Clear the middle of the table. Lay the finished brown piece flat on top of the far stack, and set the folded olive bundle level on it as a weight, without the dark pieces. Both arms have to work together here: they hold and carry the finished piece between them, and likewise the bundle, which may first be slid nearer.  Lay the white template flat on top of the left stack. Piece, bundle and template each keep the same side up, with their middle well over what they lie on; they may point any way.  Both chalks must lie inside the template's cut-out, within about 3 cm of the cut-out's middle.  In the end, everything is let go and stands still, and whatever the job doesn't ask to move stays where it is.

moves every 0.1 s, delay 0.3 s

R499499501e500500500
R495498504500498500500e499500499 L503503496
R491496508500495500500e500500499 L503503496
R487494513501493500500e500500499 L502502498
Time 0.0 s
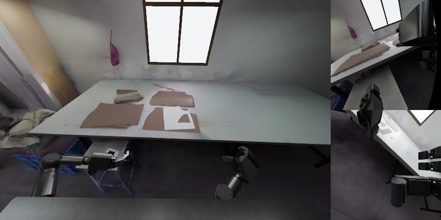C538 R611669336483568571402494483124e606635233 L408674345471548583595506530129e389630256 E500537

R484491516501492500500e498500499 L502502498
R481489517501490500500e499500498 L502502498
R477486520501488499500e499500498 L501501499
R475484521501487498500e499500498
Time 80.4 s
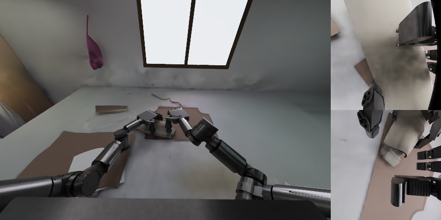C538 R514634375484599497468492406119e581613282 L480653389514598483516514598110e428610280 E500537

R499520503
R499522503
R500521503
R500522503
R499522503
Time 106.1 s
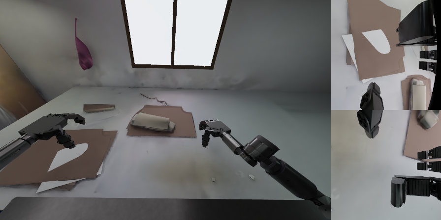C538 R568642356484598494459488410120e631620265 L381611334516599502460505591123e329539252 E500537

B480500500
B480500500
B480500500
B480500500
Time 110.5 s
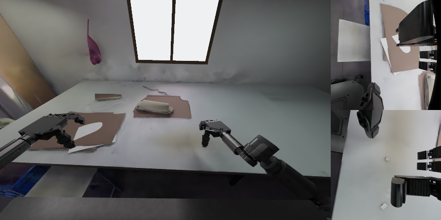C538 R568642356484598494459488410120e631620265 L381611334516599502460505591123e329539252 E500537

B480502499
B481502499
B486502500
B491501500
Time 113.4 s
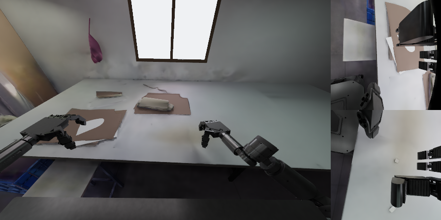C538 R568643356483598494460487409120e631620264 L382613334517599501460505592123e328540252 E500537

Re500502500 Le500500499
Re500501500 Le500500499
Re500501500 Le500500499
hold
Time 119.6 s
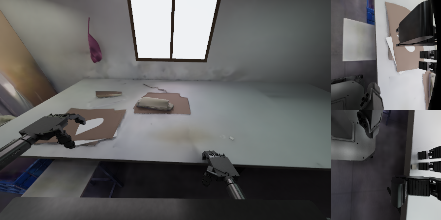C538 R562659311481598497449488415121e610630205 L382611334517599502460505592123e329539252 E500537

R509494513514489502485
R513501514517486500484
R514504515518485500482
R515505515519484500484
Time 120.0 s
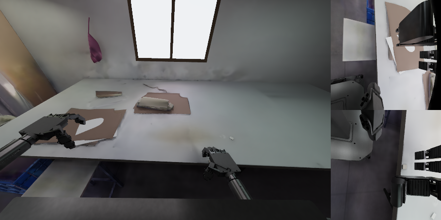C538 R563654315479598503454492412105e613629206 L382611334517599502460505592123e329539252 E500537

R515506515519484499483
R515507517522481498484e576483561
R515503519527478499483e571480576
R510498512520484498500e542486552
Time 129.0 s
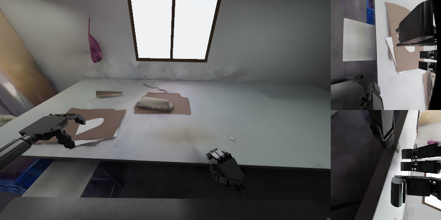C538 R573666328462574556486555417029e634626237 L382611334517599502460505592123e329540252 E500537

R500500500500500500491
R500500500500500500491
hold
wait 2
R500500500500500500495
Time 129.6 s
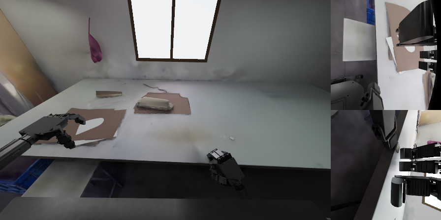C538 R573665328462574555486555417019e634626237 L382611334517599502460505592123e329540252 E500537

R500500500500500500495
hold
hold
hold
hold
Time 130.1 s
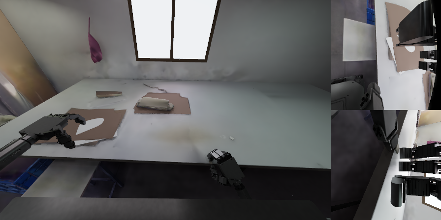C538 R573665328462574556486555418015e634626237 L382611334517599502460505592123e329540252 E500537

R500500500500500500496
hold
hold
hold
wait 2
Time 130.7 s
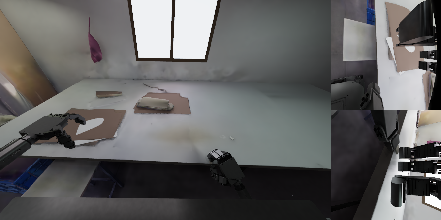C538 R573665328462574556486555418010e635626237 L382611334517599502460505592123e329540252 E500537

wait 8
R500501499500500500508
R501500497500500500508
R502500498500500500515
R503502500500500500512
R503502500500500500516
R503501500500500500512
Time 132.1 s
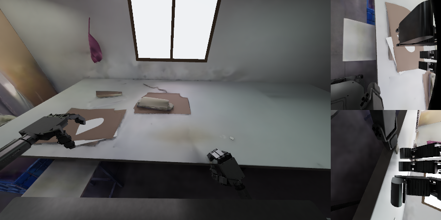C538 R573665328462574556486555418020e635626236 L382611334517599502460505592123e329540252 E500537

R502502500500500500505
R501504500
R500505500
R501505500
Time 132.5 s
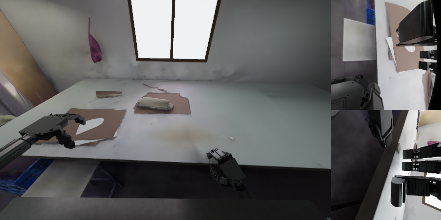C538 R574666327462574555487555417038e635626236 L382611334517599502460505592123e329540252 E500537

R501502500500500500496
hold
R500500500500500500494
hold
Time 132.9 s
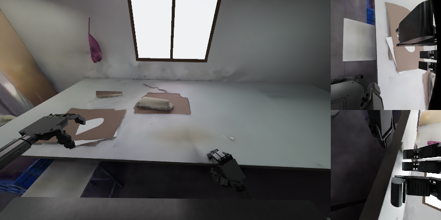C538 R574667327462574555487555417038e634627237 L382611334517599502460505592123e329540252 E500537

hold
hold
hold
hold
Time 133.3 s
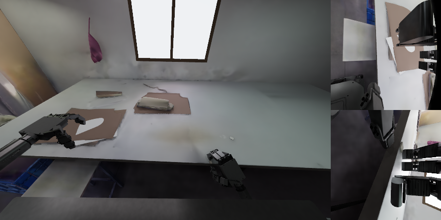C538 R574667327462574555487555417032e634627237 L382611334517599502460505592123e329540252 E500537

hold
hold
R500500500
R500499500
hold
R500499500
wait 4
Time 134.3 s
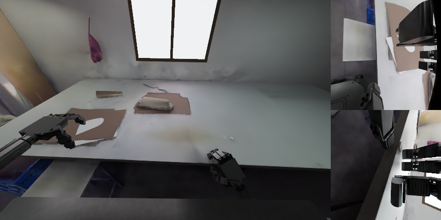C538 R574666328462574556486555418032e634626237 L382611334517599502460505592123e329540252 E500537

R501501499
R503501499
R502501499
R500501498
R500500497
R500500497
hold
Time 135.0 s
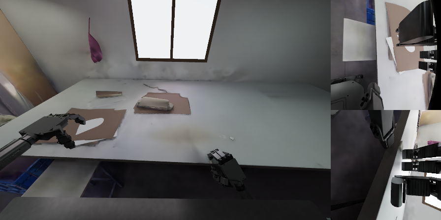C538 R575667327462574555487555418032e635626237 L382611334517599502460505592123e329540252 E500537

hold
hold
hold
R500500499
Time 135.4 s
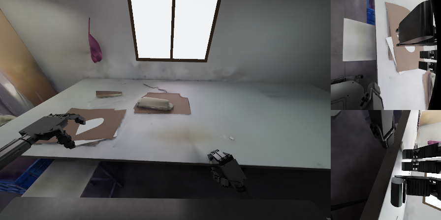C538 R575667326462574555486555417032e635626236 L382611334517599502460505592123e329540252 E500537

hold
R500501499
R500501498
hold
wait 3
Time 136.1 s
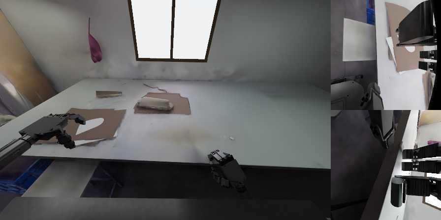C538 R575667326462574555486555417032e635626236 L382611334517599502460505592123e329540252 E500537

R500499502
R499497504
R497497503
R496498502
R496499502
R496499502
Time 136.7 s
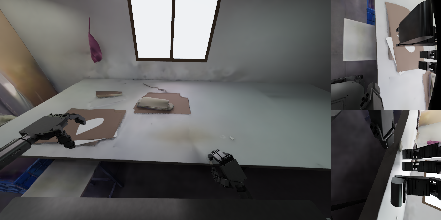C538 R575666326462574555486555417032e635626236 L382611334517599502460505592123e329540252 E500537

R498499501
hold
hold
hold
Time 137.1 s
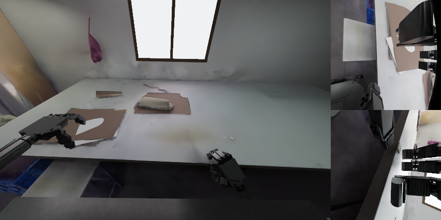C538 R573666327462574555487555417032e635626236 L382611334517599502460505592123e329540252 E500537

R500500500500500500491
R500500501500500500491
R501501501500500500496
hold
hold
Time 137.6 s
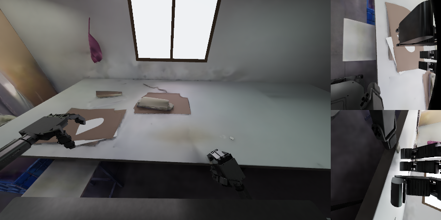C538 R573665327462574555486555417022e635626236 L382611334517599502460505592123e329540252 E500537

hold
hold
hold
hold
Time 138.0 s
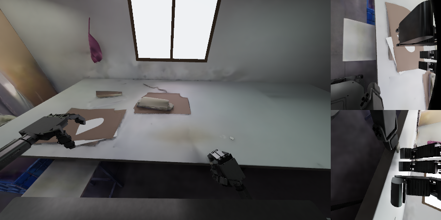C538 R573665327462574555486555417016e635626236 L382611334517599502460505592123e329540252 E500537

hold
hold
R500500500
R500499500
R500499500500500500494
R500500500500500500494
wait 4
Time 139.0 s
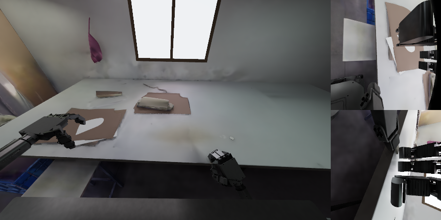C538 R573665327462574555486555418010e635626236 L382611334517599502460505592123e329540252 E500537

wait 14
R500500499
R500500498
R500501499500500500510
R500500500500500500510
R500500500500500500511
R501500500500500500508
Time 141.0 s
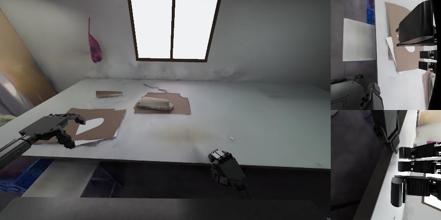C538 R573665327462574556486555418012e635626236 L382611334517599502460505592123e329540252 E500537

R501500500500500500511
R500501500500500500508
R502502500
R503503500
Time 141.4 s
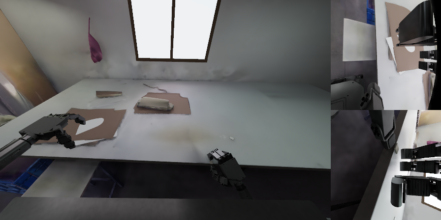C538 R573665327462574556486555418027e635626236 L382611334517599502460505592123e329540252 E500537

R503505501
R504504501
R502502501
hold
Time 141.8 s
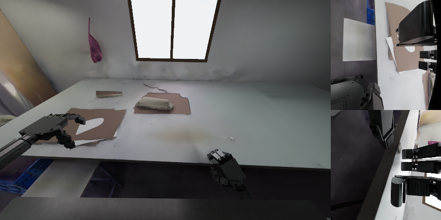C538 R574666327462574555487555417031e635626236 L382611334517599502460505592123e329540252 E500537

hold
hold
R500501499
R501501499
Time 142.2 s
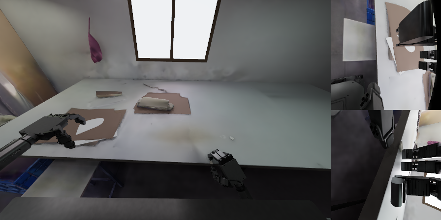C538 R575667327462574555487555417032e635626237 L382611334517599502460505592123e329540252 E500537

R500500498
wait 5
R500501499
R501501498
R500501498
R500501498
hold
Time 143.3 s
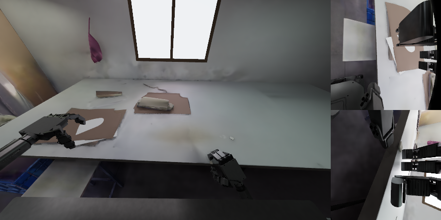C538 R575667327462574555487555417032e635626237 L382611334517599502460505592123e329540252 E500537

hold
hold
hold
hold
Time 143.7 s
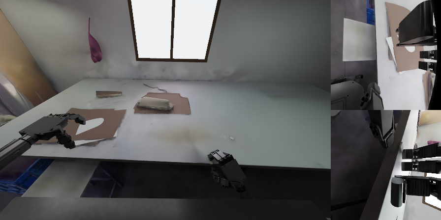C538 R575667326462574555486555417032e635626236 L382611334517599502460505592123e329540252 E500537

hold
R500501499
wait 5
R499499502
R499498505
R498498505
R497498504
R496498503
R496498503
R498499502
hold
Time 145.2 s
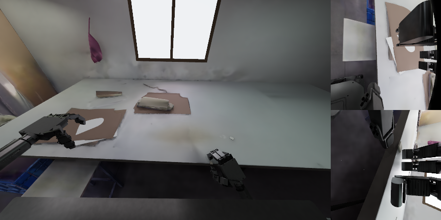C538 R574666327462574555487555417032e635626237 L382611334517599502460505592123e329540252 E500537

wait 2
R500500500500500500494
R500500500500500500494
R500500500500500500493
R501500500500500500494
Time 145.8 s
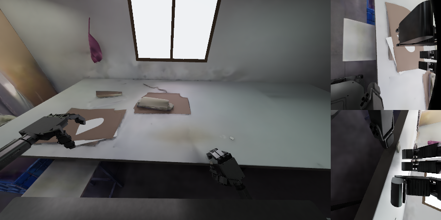C538 R573666328462574555487555417031e635626237 L382611334517599502460505592123e329540252 E500537

R500500500500500500494
R500499500500500500494
hold
hold
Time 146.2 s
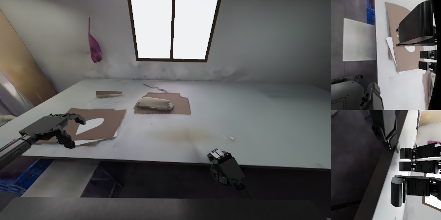C538 R573666328462574555486555417017e635626237 L382611334517599502460505592123e329540252 E500537

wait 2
R500501500
hold
R500501500500500500495
R500501500500500500495
hold
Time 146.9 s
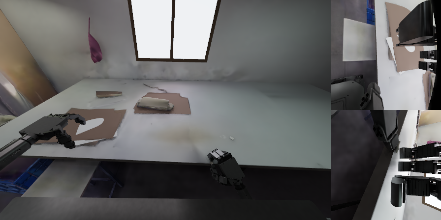C538 R573665328462574555486555417013e635626237 L382611334517599502460505592123e329540252 E500537

hold
hold
hold
hold
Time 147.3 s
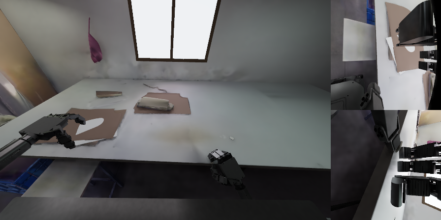C538 R573665328462574556486555418007e635626237 L382611334517599502460505592123e329540252 E500537

hold
hold
R500501500500500500492
R500501500500500500492
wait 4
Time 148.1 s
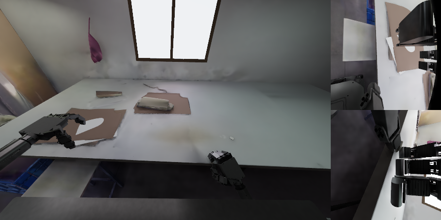C538 R573665328462574556486555418000e635626237 L382611334517599502460505592123e329540252 E500537

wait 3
R500499500
R500497500
R500491500
R500485500
R500484500
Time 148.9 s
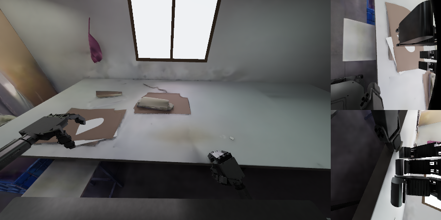C538 R573665329462574556486555418000e635626237 L382611334517599502460505592123e329540252 E500537

R500484500
R500491500
R500498499
hold
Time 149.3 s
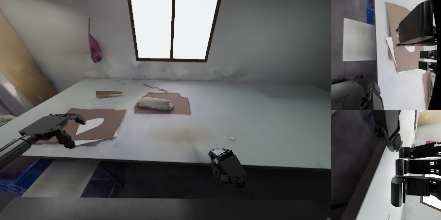C538 R573660329462574556486555418000e638624235 L382611334517599502460505592123e329540252 E500537

hold
hold
R483492508498500500500
R465486516495501499500
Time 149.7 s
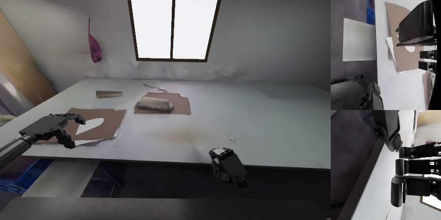C538 R573657328462574556486555418000e639624235 L382611334517599502460505592123e329540252 E500537

R460484518494501498500
R460484518494500499500
R460484517494500499500
R461484517494501499500
R460484517494501499500
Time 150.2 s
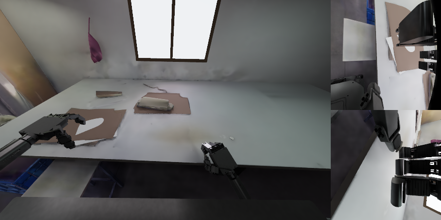C538 R562653334465578552487550415000e637625235 L382611334517599502460505592123e329540252 E500537

R459484518494500499500
R459483518493500500500
R459483517493501500500e441511497
R458483517494500500500
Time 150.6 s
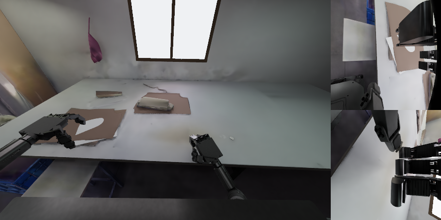C538 R543646343469584544487542410000e622631237 L382611334517599502460505592123e329540252 E500537

R458483517494500500500
R458482517493501501500
R457481516493500502500
R475489509496500502500
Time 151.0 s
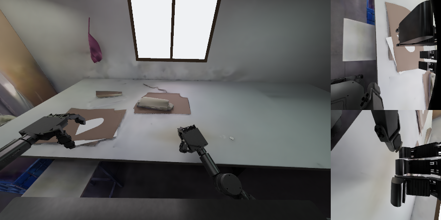C538 R526640351474589537487534407000e599635239 L382611334517599502460505592123e329540252 E500537

R495497503
hold
hold
hold
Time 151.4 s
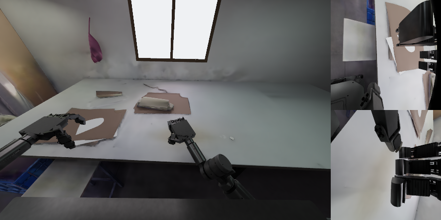C538 R512633356472591531487528405000e587632248 L382611334517599502460505592123e329540252 E500537

B504502506
B509503511
B513504516
B517505518
B518505520
B519506521
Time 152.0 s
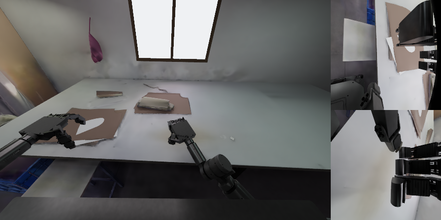C538 R513634356472591531486528405000e587633247 L382611334517599502460505592123e329540252 E500537

B519506522
B519506522
B519505522
B519505522
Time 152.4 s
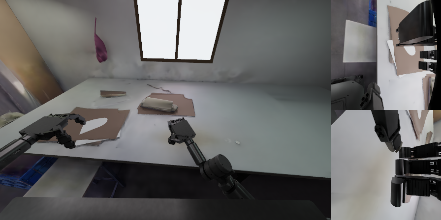C538 R513634356472591531486528405000e587633247 L382611334517599502460505592123e329540252 E500537

B519505522
B519505522
B519506522
B519506522
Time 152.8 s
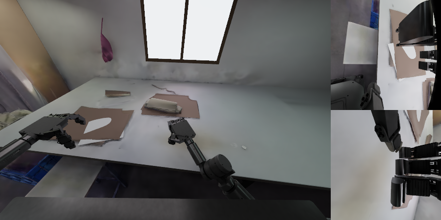C538 R513634356472591531486528405000e587633247 L382611334517599502460505592123e329540252 E500537

B519506521
B519505521
B519505521
B519505522
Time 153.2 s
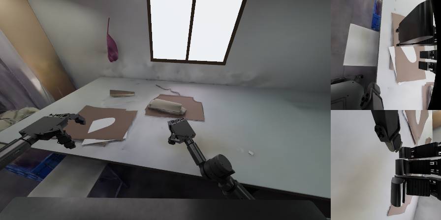C538 R513634356472591531486528405000e587633247 L382611334517599502460505592123e329540252 E500537

B519505522
B519505522
B519505522
B519505522
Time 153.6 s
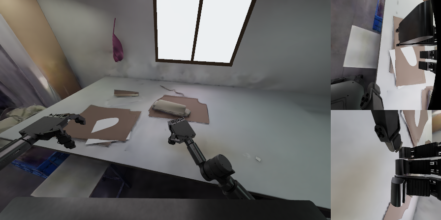C538 R513634356472591531486528405000e587633247 L382611334517599502460505592123e329540252 E500537

B519506522
B519506521
B519506521
B520505522
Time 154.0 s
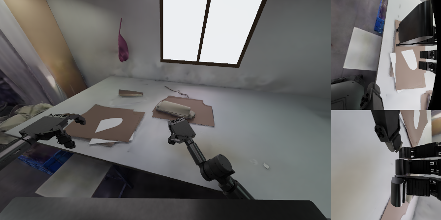C538 R513634356472591531486528405000e587633247 L382611334517599502460505592123e329540252 E500537

B520505522
B520505522
B519505522
B519505522
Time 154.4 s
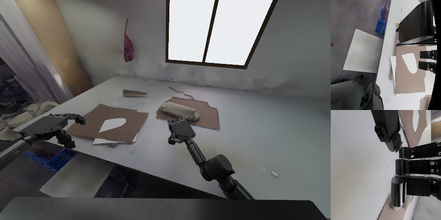C538 R513634356472591531486528405000e587633247 L382611334517599502460505592123e329540252 E500537

B519505522
B519505522
B519505521
B519505521
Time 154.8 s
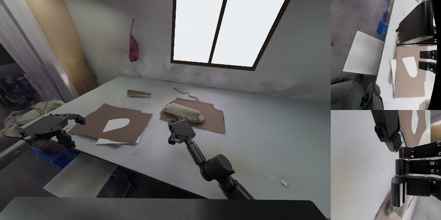C538 R513634356472591531486528405000e587633247 L382611334517599502460505592123e329540252 E500537

B519505521
B519505522
B520505522
B520505522
